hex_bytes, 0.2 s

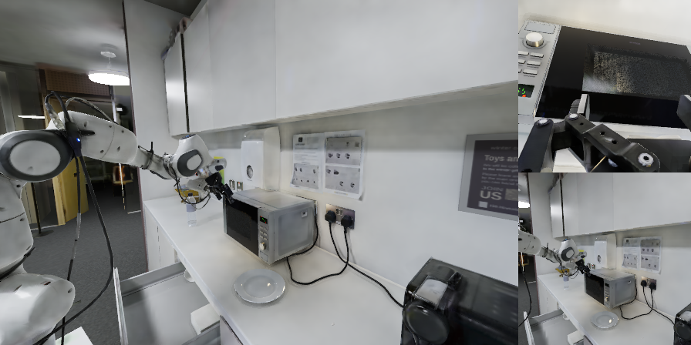R -156 262 945, 36 86 36, -71 0 70, 88. Camera 542, 0 14 99, 100 2 0

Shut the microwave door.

done
